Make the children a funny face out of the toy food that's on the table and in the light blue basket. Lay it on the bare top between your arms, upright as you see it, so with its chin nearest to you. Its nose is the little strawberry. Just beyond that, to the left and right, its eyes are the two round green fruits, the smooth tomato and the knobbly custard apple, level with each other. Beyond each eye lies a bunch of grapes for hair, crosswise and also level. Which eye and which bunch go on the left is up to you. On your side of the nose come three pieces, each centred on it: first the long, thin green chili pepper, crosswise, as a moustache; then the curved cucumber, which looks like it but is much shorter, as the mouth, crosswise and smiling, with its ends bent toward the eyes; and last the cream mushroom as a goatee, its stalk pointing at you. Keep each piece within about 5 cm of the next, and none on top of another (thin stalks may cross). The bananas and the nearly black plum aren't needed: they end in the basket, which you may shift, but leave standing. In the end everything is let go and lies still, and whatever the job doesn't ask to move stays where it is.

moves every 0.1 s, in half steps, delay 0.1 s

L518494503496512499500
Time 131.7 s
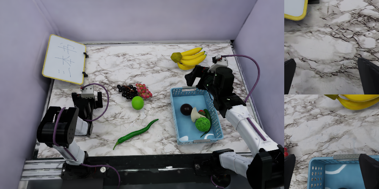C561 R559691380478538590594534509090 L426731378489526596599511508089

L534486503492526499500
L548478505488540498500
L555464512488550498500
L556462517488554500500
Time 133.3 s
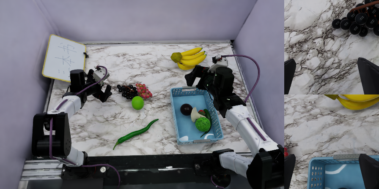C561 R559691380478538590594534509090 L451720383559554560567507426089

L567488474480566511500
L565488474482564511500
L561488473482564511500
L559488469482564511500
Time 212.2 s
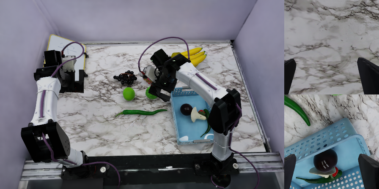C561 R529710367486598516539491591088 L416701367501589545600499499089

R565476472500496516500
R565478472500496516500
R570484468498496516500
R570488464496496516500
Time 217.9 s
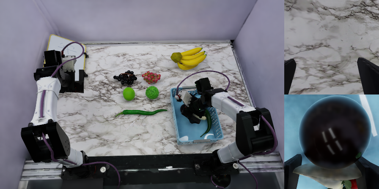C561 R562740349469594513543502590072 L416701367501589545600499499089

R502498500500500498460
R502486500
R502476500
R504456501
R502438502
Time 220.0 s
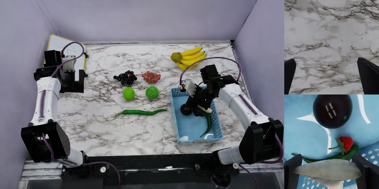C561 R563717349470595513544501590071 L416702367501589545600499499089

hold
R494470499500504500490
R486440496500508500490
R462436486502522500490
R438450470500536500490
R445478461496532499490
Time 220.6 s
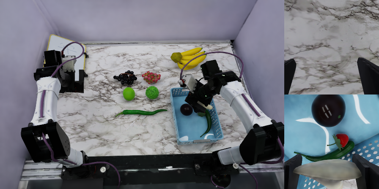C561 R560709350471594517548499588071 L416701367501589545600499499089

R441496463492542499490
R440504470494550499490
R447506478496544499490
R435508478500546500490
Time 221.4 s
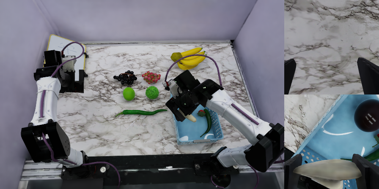C561 R540707338479595522575501566071 L416701367501589545600499499089

R438510496506546499490
R424510492506548501490
R424508492506552501490
R436504498508546501490
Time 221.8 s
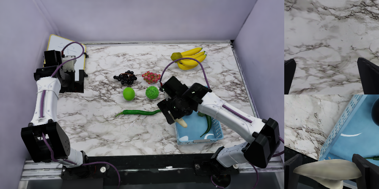C561 R530708334485595526587500549071 L416701367501589545600499499089

R431508489506548501490
R434510484504552499490
R443508487505546497490
R438516482503546496490
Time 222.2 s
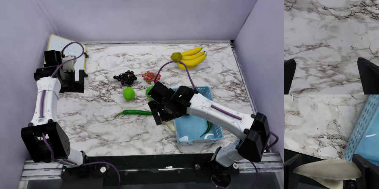C561 R520707332488595530594501535071 L416701367501589545600499499089

R440522481503552494490
R454520485503544494490
R446532482503546494490
R450544480503550492490
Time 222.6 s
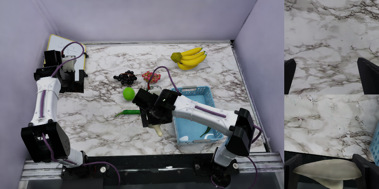C561 R508709327494595531599501514071 L416701367501589545600499499089

R459538488505544493490
R462556486505540493490
R469568489505538493490
R473564494507534495490
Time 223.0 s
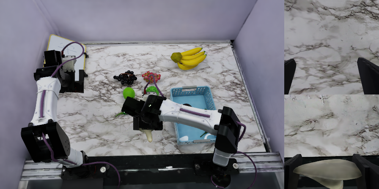C561 R502715325501595531600500497071 L416702367501589545600499499089

R476578496507524495490
R482580501509514497490
R489582504508508499490
R497578504507504495490
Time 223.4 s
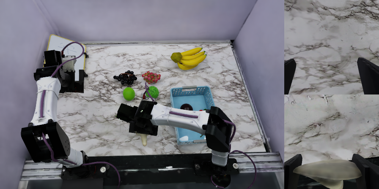C561 R498723323505595530599500486071 L416702367501589545600499499089

R499572504507502495490
R499562504507500495490
R504558503507498495490
R506554503505498493490
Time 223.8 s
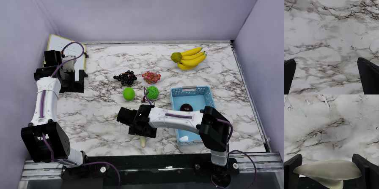C561 R497731323504595531599501484071 L416702367501589545600499499089

R508548501505498493490
R510546502505498491490
R514546500505498491490
R514548500505498491490
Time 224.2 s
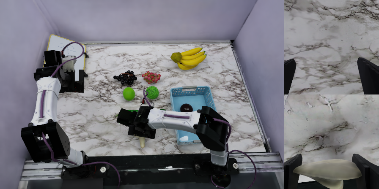C561 R496733323503595531599502484071 L416702367501589545600499499089

R514550500505498491490
R514544500505498491490
R514536500505498491490
R514530500505498491490
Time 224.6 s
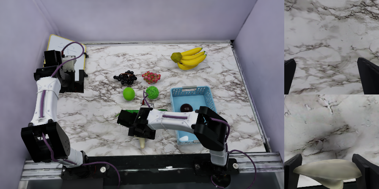C561 R496736323503595531599502484071 L416702367501589545600499499089

R516528500506498489490
R516528498504498488490
R516528498504498488490
R516526498503498490490
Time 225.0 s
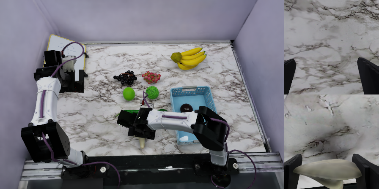C561 R496737324504595532599501484071 L416702367501589545600499499089

R512518500503500492490
R506506501
hold
R498496502
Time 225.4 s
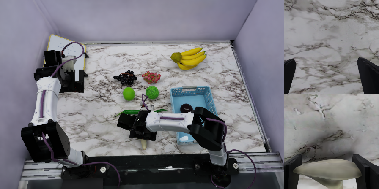C561 R499740323508594533599497485071 L416702367501589545600499499089

hold
hold
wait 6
R496498499500500502519
R496498501500500502519
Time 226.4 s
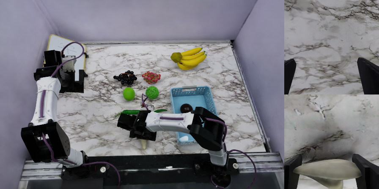C561 R499740323508594533599497484071 L416702367501589545600499499089

R496498499500500502518
hold
hold
hold
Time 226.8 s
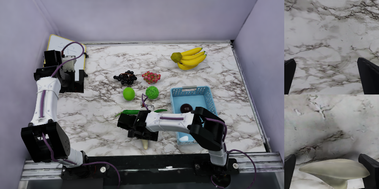C561 R499740323508594533599497484089 L416702367501589545600499499089

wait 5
R498484500
R498470500
R498450500
R502436498
R510404498
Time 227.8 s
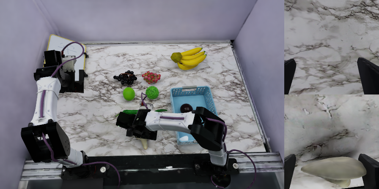C561 R496736324506594534599499484089 L416702367501589545600499499089

R517376497498504498500
R542362502500518498500
R569362509503534494500
R605400516502542490500
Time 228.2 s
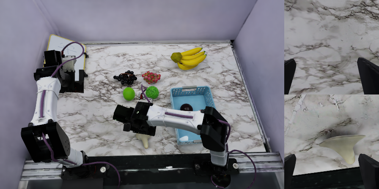C561 R495718325503594535598504480089 L416702367501589545600499499089

R620432525502544486500
R622460533502542484500
R624480533504540484500
R623494529504538484500
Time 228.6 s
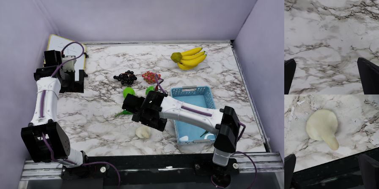C561 R508708329511593534592504460089 L416702367501589545600499499089

R621500527504538484500
R617496530504538486500
R616494532504538486500
R615496530504536486500
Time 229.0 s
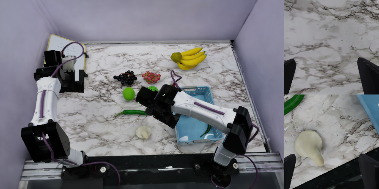C561 R522707335520593533583502444089 L416702367501589545600499499089

R617498528504536486500
R615498526504536484500
R614498524502534484500
R614498524502534484500
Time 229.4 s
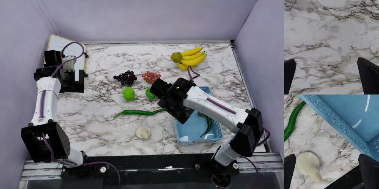C561 R534706340526592531572503431089 L416702367501589545600499499089

R616500522500534484500
R614500520498534484500
R614502520498534484500
R613504517498534484500
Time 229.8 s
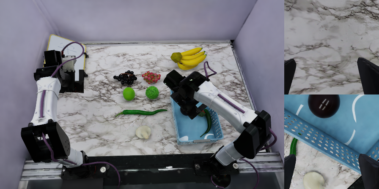C561 R550704346534590526556503417089 L416702367501589545600499499089

R611506515497532483500
R609516515496532485500
R607526514496532485500
R601534514496530485500
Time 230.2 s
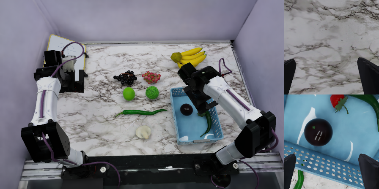C561 R562705350540589520540502409089 L416702367501589545600499499089

R581554512498520488500
R561568511498512490500
R547576507498506490500
R537566510499502492500
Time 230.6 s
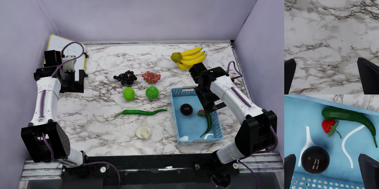C561 R574713352545588513526500404089 L416702367501589545600499499089

R527558510499500492500
R521554505497498491500
R518550501495498491500
R519544497495498491500
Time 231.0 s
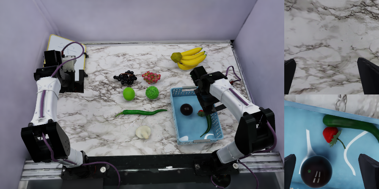C561 R575719354545588514526502404089 L416702367501589545600499499089

R519538495495498491500
R519536493495498491500
R520536491493498491500
R520536491493498491500
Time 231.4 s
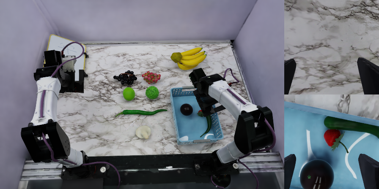C561 R575723354545588515526503404089 L416702367501589545600499499089

R520534489493498491500
R520528489493498491500
R520522489493498491500
R520518489491498491500
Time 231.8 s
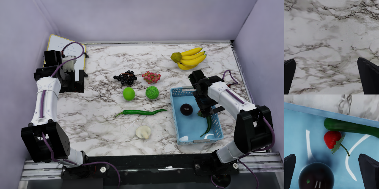C561 R575725355545588516526503404089 L416702367501589545600499499089

R520518487491498491500
R521518485491498491500
R521516485491498491500
R518514487491498493500
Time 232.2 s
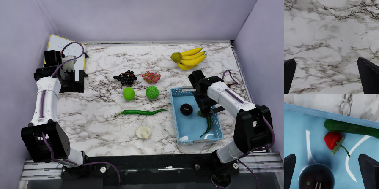C561 R575726354546587515527503404089 L416702367501589545600499499089

R511508492495500495500
R507504495
R503500496
hold
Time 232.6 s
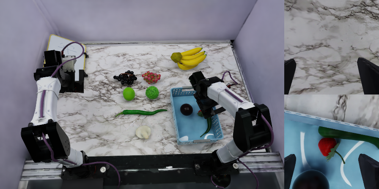C561 R577727353548587513527499404089 L416702367501589545600499499089

hold
hold
R500518500500502500473
R500532502500504500473
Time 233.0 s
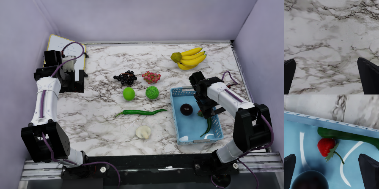C561 R577727353549586513527499404085 L416702367501589545600499499089

R500542502500506500480
R497532506502506502500
R497528510504506503500
R496522512506506503500
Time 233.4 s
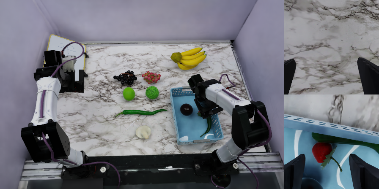C561 R578732352549586510527496404062 L416702367501589545600499499089

R497524510506504503500
R497524506504504503500
R497522508504504503500
R497522508504504503500
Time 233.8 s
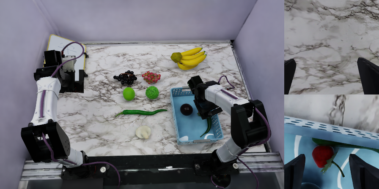C561 R578736352549586511526497404062 L416702367501589545600499499089

R495524507504504503500
R495520505
R495512507
R495506507504504503500
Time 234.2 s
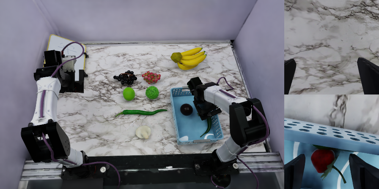C561 R578738353549586511526497404062 L416702367501589545600499499089

R495504505
R495504503
R495504503
R497504504
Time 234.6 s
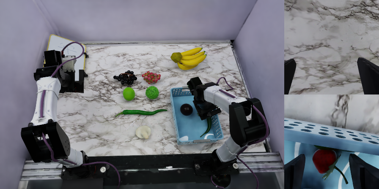C561 R578738353549586511526498403062 L416702367501589545600499499089

R498504502
hold
hold
R498500498500500500460
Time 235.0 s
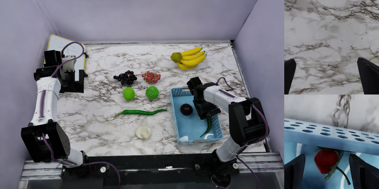C561 R578739353549586511525499403062 L416702367501589545600499499089

R498500498500500500460
R498500498500500500460
R498500498500500500475
R500500500500500500476
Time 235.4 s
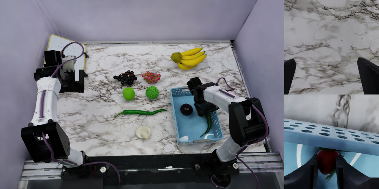C561 R578739353549586511524499403025 L416702367501589545600499499089

R500500500500500500476
R500500500500500500476
R500488500
R500476500
R500458500
R500438500
R499408504
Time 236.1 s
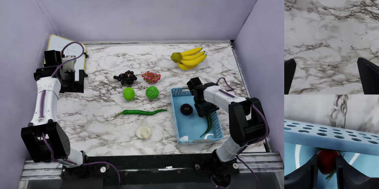C561 R578738353549586510524497403025 L416702367501589545600499499089

R499382506
R500378502
R501384494
R504422486
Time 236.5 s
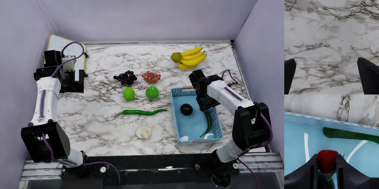C561 R577724355549586513524501403025 L416702367501589545600499499089

R505452483494500499490
R504474484
R502478490
R500478498
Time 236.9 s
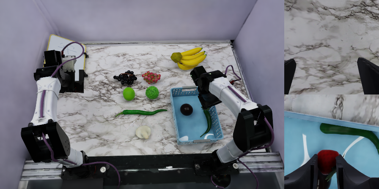C561 R578719354549586510524498403025 L416702367501589545600499499089

R500478500
R500478502
R497482504
R498490502
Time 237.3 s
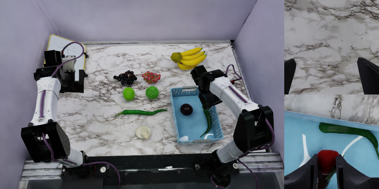C561 R578717353549586510524498403025 L416702367501589545600499499089

hold
hold
R500504500
hold
hold
R498504500
R498504500
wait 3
R471498506500488500490
R442492511500478500490
R439490513500478500490
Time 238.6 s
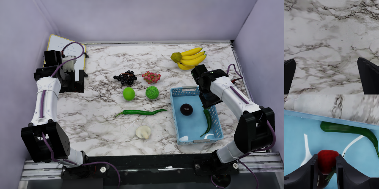C561 R577716354549586512525499403025 L416702367501589545600499499089

R426486519500472500490
R427488517496470499490
R429488513496468497490
R419488514496464497490
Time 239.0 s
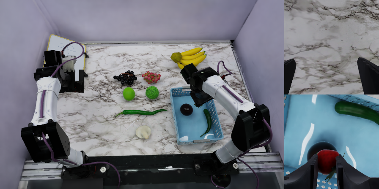C561 R564714357545587521541501409025 L416702367501589545600499499089

R419486512494462497490
R425486513494464497490
R423486514494462497490
R421488512495460495490
